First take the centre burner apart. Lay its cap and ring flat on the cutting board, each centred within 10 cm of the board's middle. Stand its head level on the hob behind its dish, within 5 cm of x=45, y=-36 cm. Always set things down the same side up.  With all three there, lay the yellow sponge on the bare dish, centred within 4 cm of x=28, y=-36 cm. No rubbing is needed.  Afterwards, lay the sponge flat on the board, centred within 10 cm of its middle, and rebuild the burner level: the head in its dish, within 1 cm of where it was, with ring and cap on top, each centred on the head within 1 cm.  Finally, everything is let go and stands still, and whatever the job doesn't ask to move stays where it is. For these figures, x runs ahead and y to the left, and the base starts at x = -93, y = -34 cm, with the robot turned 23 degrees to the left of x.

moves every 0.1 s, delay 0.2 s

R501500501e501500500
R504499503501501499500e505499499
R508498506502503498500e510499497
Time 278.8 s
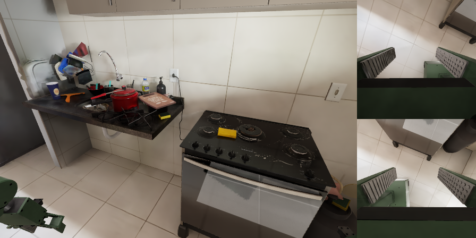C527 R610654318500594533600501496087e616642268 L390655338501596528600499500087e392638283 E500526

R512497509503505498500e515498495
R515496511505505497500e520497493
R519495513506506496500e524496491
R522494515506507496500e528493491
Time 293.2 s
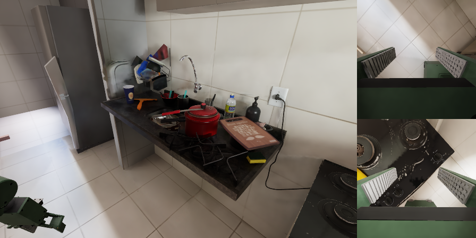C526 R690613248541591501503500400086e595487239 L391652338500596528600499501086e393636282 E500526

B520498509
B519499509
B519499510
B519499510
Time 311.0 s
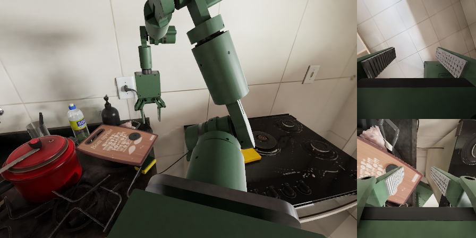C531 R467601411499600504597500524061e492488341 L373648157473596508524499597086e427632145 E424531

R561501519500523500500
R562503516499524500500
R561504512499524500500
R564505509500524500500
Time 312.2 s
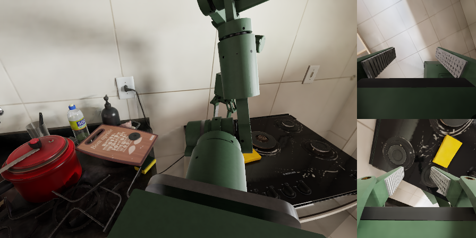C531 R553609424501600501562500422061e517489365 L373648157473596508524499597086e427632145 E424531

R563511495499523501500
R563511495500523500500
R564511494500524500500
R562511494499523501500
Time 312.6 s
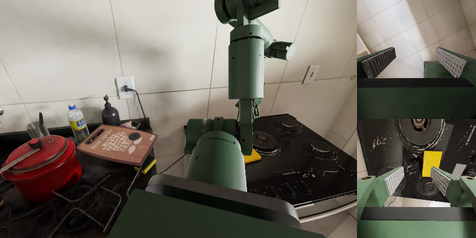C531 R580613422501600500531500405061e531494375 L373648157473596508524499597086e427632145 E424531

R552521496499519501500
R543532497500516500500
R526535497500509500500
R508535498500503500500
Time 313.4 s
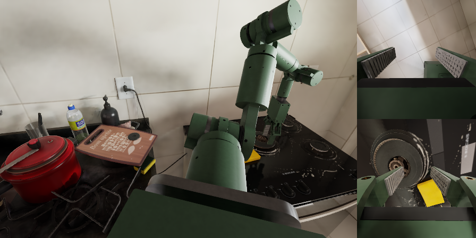C531 R610634420501600500493500400061e552509387 L373648157473596508524499597086e427632145 E424531

hold
hold
R500503501500500501488
R500506502500500501488
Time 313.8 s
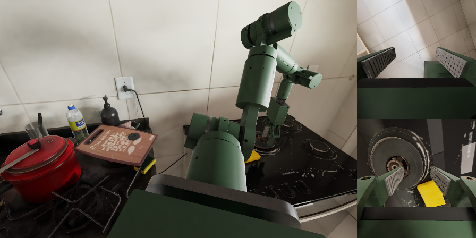C531 R610636420500600500493500400061e553510388 L373648157473596508524499597086e427632145 E424531

R500510501500500500492
R500512500
R499509500
R499507500
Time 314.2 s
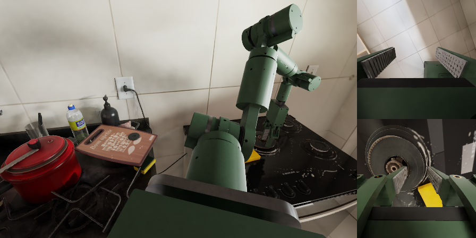C531 R610639420500600500493500400047e554512388 L373648157473596508524499597086e427632145 E424531

R500503500
hold
hold
hold
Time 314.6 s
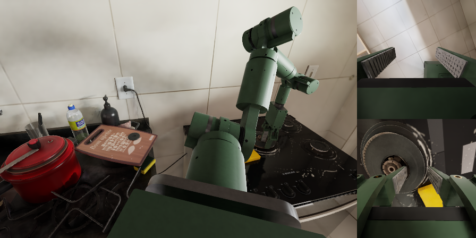C531 R609642420500600500493500400047e555513389 L373648157473596508524499597086e427632145 E424531

R500500500500500500494
R500500500500500500494
R500500500500500500487
R500500500500500500487
R500500500500500500487
R500500500500500500494
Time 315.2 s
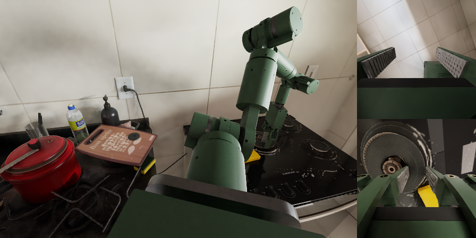C531 R609641420500600500493500400039e555513389 L373648157473596508524499597086e427632145 E424531

R500492500500498500494
R500484500500495500494
R500474501500493500504
R499468501500491500500
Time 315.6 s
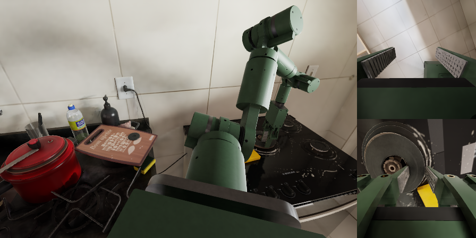C531 R609639420500600500496500400038e554511388 L373648157473596508524499597086e427632145 E424531

R491462501500487499500
R482458502501485499500
R463465504501483499500
R447474505500481499500
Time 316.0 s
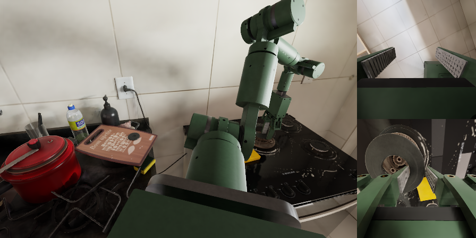C531 R606625420500600500513500401038e549504383 L373648157473596508524499597086e427632145 E424531

R439481505500481500500
R436486505501481500500
R435487505501481499500
R436487505500482499500
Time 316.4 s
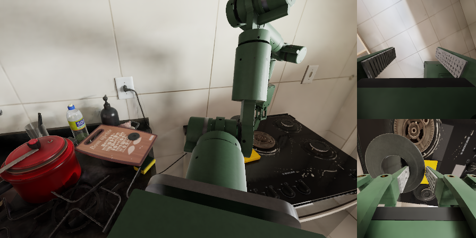C531 R583615422500600500540500408038e535494375 L373648157473596508524499597086e427632145 E424531

R436488504500482499500
R436488504501482499500
R435488504501482500500
R435489503500482500500
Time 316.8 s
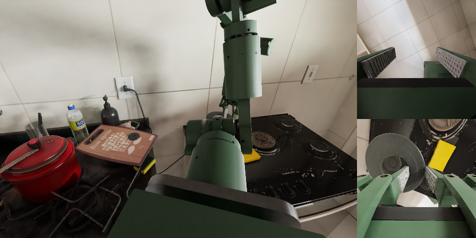C531 R557610424501600501561500421038e521489366 L373648157473596508524499597086e427632145 E424531

R435490501500481499500
R435491499501481499500
R435492497501482500500
R434493496500482500500
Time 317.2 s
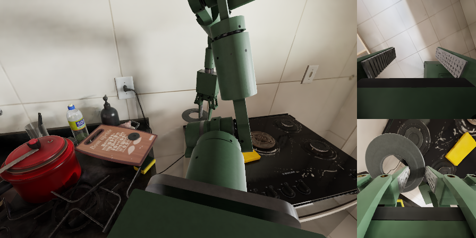C531 R525605426501600502583500444038e508487357 L373648157473596508524499597086e427632145 E424531

R434495494500481499500
R434496491500481499500
R436497489500481500500
R435498487501481500500
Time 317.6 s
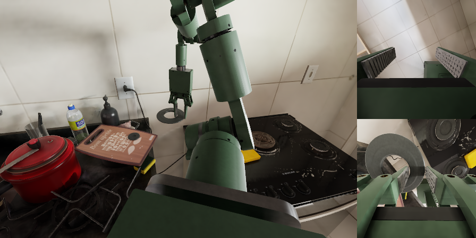C531 R496602423500600502595500470038e498488351 L373648157473596508524499597086e427632145 E424531

R437499484501482500500
R437501482500482499500
R436502482500482499500
R437502481501482500500
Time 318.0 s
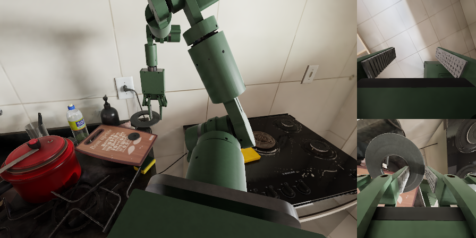C531 R468601417500600503600500498038e488491346 L373648157473596508524499597086e427632145 E424531

R441502482501483500500
R446502483500484499500
R457510487500487499500
R467519490500490500500
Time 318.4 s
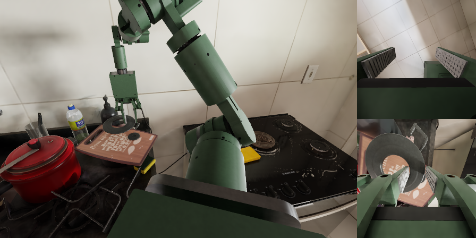C531 R441601410499600504597500525038e479496344 L373648157473596508524499597086e427632145 E424531

R481523493500494500500
R494525497
R498519499
R500512499
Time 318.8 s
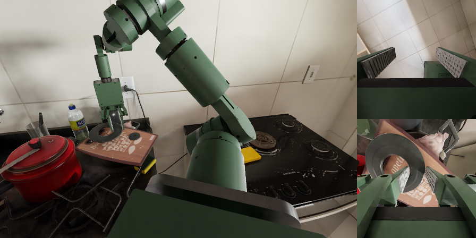C531 R429609406499600504593500536038e472500344 L373648157473596508524499597086e427632145 E424531

R501506500
hold
hold
hold
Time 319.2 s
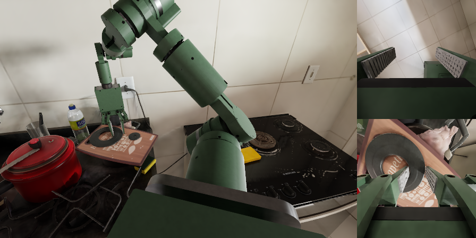C531 R429614406499600504593500537038e471502345 L373648157473596508524499597086e427632145 E424531

R500500500500500500515
R500500500500500500515
R500491500500500500513
R500481500
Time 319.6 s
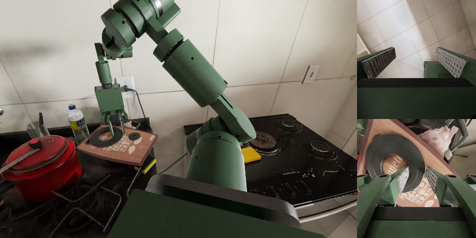C531 R429614406499600504593500537044e471502345 L373648157473596508524499597086e427632145 E424531

R506471502500501500500
R512465504501502500500
R532478511501505501500
R552491517501508501500
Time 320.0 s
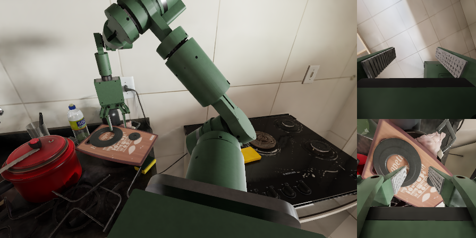C531 R431604406500600504593499536051e474499344 L373648157473596508524499597086e427632145 E424531

R560496518501509500500
R562498518501508500500
R561499518501508501500
R561500518501509501500
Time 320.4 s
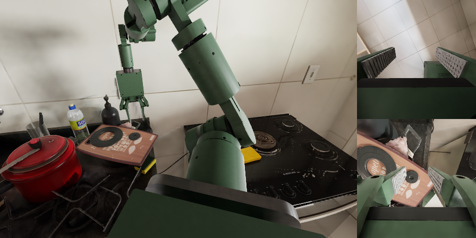C531 R454600414500600506597499525051e484492343 L373648157473596508524499597086e427632145 E424531

R562501517501509500500
R562501516501509500500
R563502514501509500500
R563504513501509500500
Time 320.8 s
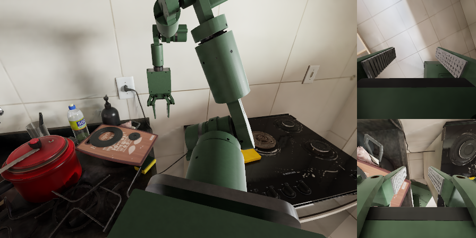C531 R481601421501600508599498512051e496488346 L373648157473596508524499597086e427632145 E424531

R562505512501509501500
R563505511501509501500
R563507509501508500500
R564508508501509500500
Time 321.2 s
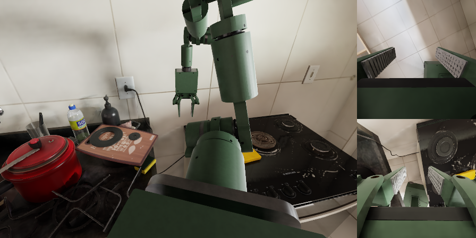C531 R510602427502600509600498498051e508485350 L373648157473596508524499597086e427632145 E424531

R562508507501509501500
R564509506501509501500
R563510505501509500500
R562511504502509500500
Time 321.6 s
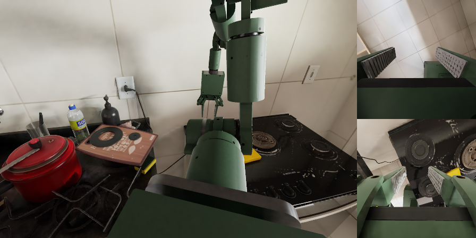C531 R538606430503599511599499485051e521485355 L373648157473596508524499597086e427632145 E424531

R564511504502509500500
R564511504501509501500
R564512503501509501500
R564512503501508500500
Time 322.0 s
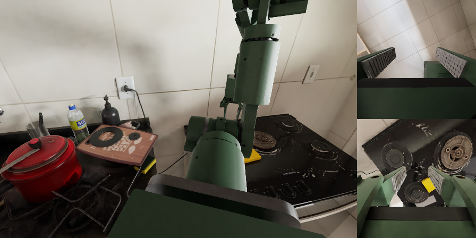C531 R566610432505599513596499472051e535488360 L373648157473596508524499597086e427632145 E424531

R563512504501508500500
R565512504501509500500
R554522503501508500500
R546532502501506500500
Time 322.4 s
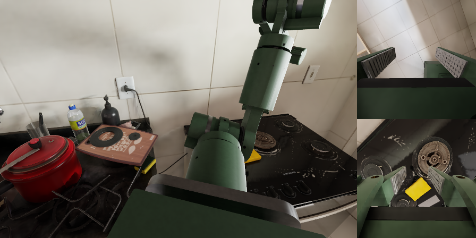C531 R595615434507599514591499459051e550495367 L373648157473596508524499597086e427632145 E424531

R525536501500503500500
R509538501
R501529500
R499520499
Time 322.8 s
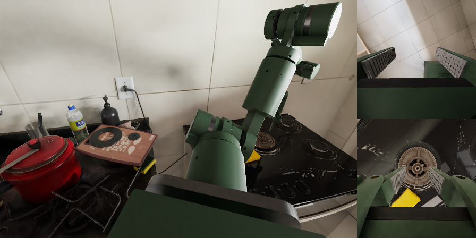C531 R611628435509599514588499453051e562503372 L373648157473596508524499597086e427632145 E424531

R499510500
R499502500
hold
hold
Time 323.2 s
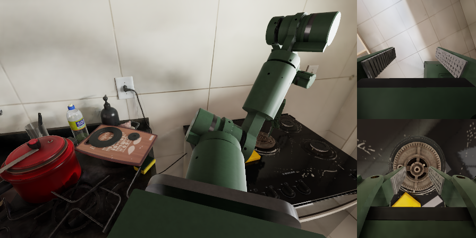C531 R611636434508599514588499453051e564507374 L373648157473596508524499597086e427632145 E424531

R500504500
R501507500
R500510500501501501500
R500513501
R500510500
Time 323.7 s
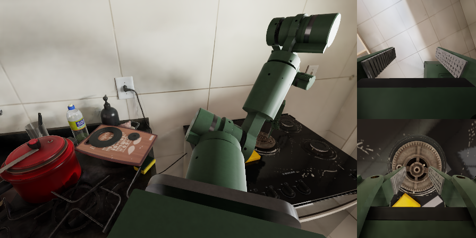C531 R611638435508599514588500452051e565508375 L373648157473596508524499597086e427632145 E424531

R500507500
R500503500
R499501500
hold
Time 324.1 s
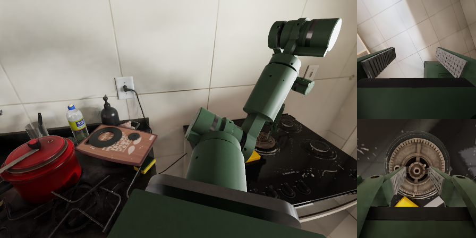C531 R612641435508599515588500452051e567509375 L373648157473596508524499597086e427632145 E424531

hold
R500500500500500500493
R500500500500500500493
R500500500500500500485
R500500500500500500485
R500500500500500500485
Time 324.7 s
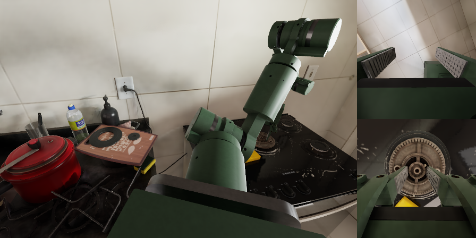C531 R611642435508599515588500452042e567509375 L373648157473596508524499597086e427632145 E424531

R500500500500500500485
R500500500500500500493
R500492500500500500493
R500485500500500500493
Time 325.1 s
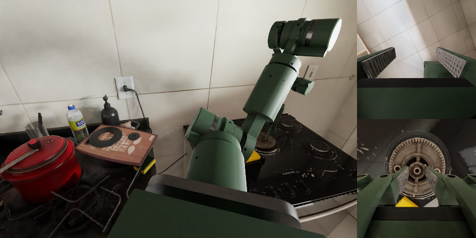C531 R611642435508599515588500452039e567509375 L373648157473596508524499597086e427632145 E424531

R499478505
R498474508
R494484523
R489496538
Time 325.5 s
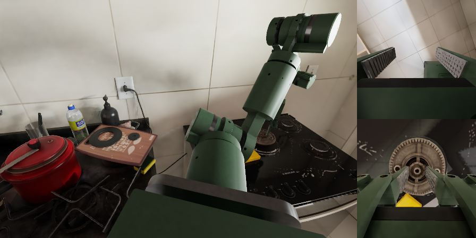C531 R611634436507599514588501452039e564508375 L373648157473596508524499597086e427632145 E424531

R484502545
R482504551
R483505550
R485504546
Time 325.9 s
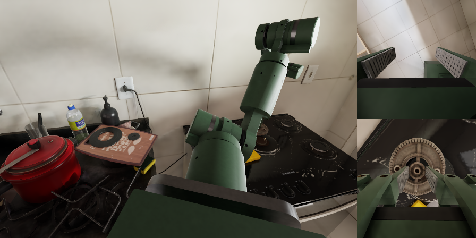C531 R605632453507599515588501452039e561512384 L373648157473596508524499597086e427632145 E424531

R487510537
R490516529
R495520515
R498522504
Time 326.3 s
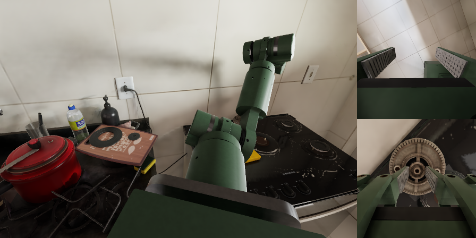C531 R600634470507599515588501452039e558523395 L373648157473596508524499597086e427632145 E424531

R499516500
R500511500
R500505500
hold
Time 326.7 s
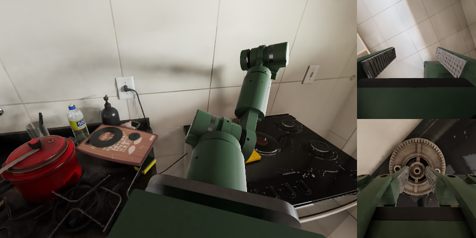C531 R598643474508599515588500452039e558530399 L373648157473596508524499597086e427632145 E424531

hold
hold
R500500500500500500540
R500500500500500500540
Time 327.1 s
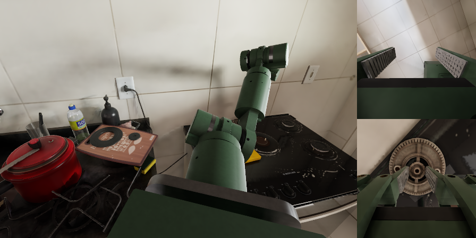C531 R598644474508599514588500452039e558530399 L373648157473596508524499597086e427632145 E424531

R500490500500500500538
R500481500500500500518
R498475489500504500507
R495472478499508501500
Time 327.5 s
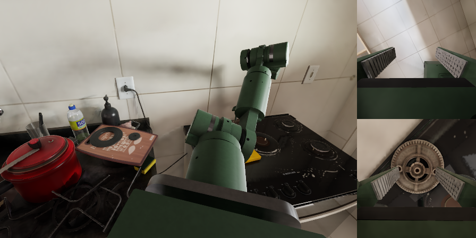C531 R598641474507599514588500452080e558528398 L373648157473596508524499597086e427632145 E424531

R489484459498513502500
R486498443497518502500
R484500436496520502500
R483500435496521503500
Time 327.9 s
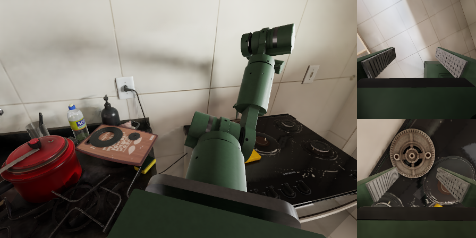C531 R595633460507599511579501439083e554515391 L373648157473596508524499597086e427632145 E424531

R482501434497521504500
R483501435497521503500
R483501437498521503500
R484501439498520504500
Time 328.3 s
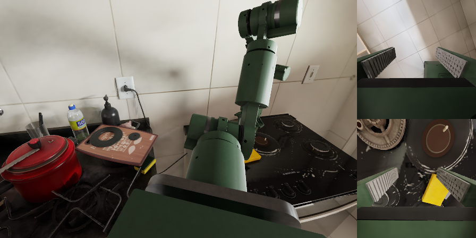C531 R587634431505600504556500417083e546501381 L373648157473596508524499597086e427632145 E424531

R487508454498515503500
R492515468499510502500
R496517483500505501500
R498518496
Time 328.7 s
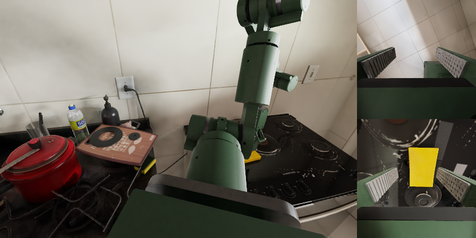C531 R581637409501600500533500406083e543495373 L373648157473596508524499597086e427632145 E424531

R498510499
R498503499
hold
hold
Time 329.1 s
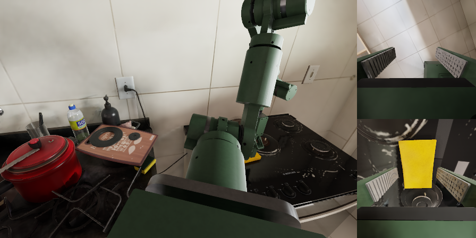C531 R580642406501600500530500405083e545496373 L373648157473596508524499597086e427632145 E424531

hold
R502504500500499501500
R503509499500498501500
R502513499
R501516500499499500500
R500513500
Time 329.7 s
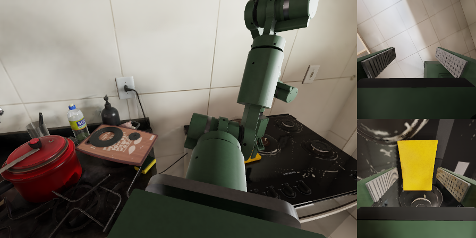C531 R581645406500600501532500405083e548497374 L373648157473596508524499597086e427632145 E424531

R499509500
R499504500
hold
hold
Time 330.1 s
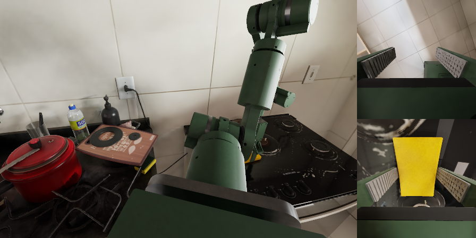C531 R581649406500600500532500405083e551500376 L373648157473596508524499597086e427632145 E424531

hold
R500500500500500501495
R500499500500500501495
R501499500500500500495
R501500500500500500493
R500500500500500500493
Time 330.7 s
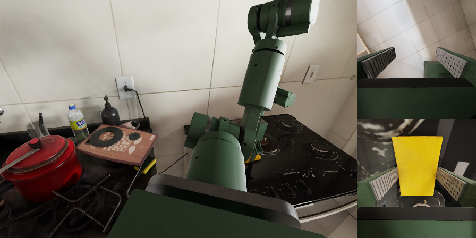C531 R581649406499600500532500405079e551500376 L373648157473596508524499597086e427632145 E424531

R500500500500500500493
R500499500500500500493
R500500500500500500493
R500500500500500500493
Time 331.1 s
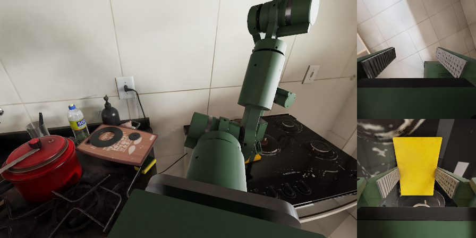C531 R581649406500600500533500405072e551500376 L373648157473596508524499597086e427632145 E424531

R500500500500500500507
R500492500
R500484500
R504477504501496500500
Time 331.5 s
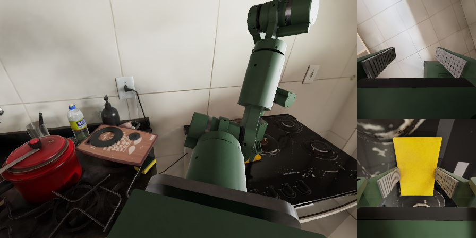C531 R581649406499600500533500405071e551500376 L373648157473596508524499597086e427632145 E424531

R507472508501493500500
R515481517500485499500
R522493525500477499500
R526499531500472500500
